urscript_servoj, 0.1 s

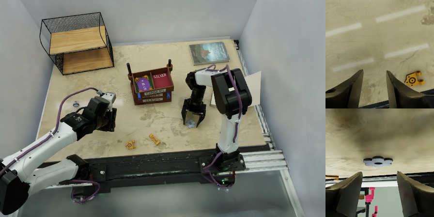R joints 14 113 67 -63 -12 31, 206 -195 24, -38 13 -91, -33 -94 1, 60. L joints -36 58 36 -34 -12 -18, 202 185 93, 54 -15 -83, -26 -96 0, 40. Camera -166 -35 902, 47 -3 -88, -8 -100 -1
servoj([0.2440, 1.9699, 1.1643, -1.1033, -0.2171, 0.5423]) # right
rq_move(83) # right
servoj([-0.6296, 1.0194, 0.6234, -0.6012, -0.2101, -0.3063]) # left
rq_move(140) # left

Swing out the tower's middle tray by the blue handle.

servoj([0.2437, 1.8846, 1.2368, -1.2112, -0.2192, 0.4970]) # right
rq_move(82) # right
